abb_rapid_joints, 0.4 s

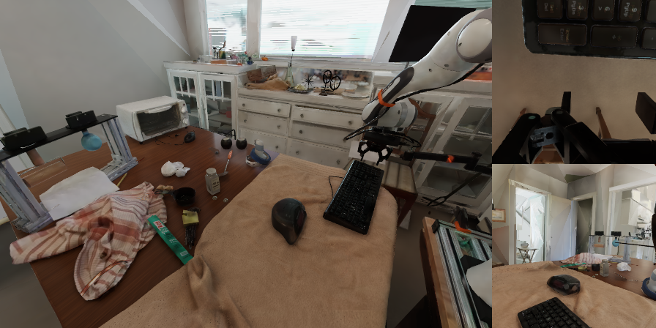R joints -43 38 -16 -109 18 146 23, 325 -534 19, 0 0 -100, 100 -6 0, 67. Camera 396 524 544, 45 -72 -53, -85 -53 0
MoveAbsJ [-43.3,38.1,-15.9,-108.8,17.5,145.8,22.7], vmax, fine, tool0;
g_MoveTo 67.1;

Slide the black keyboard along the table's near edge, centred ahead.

MoveAbsJ [-39.8,34.8,-16.1,-114.8,17.5,148.5,26.4], vmax, fine, tool0;
g_MoveTo 67.5;
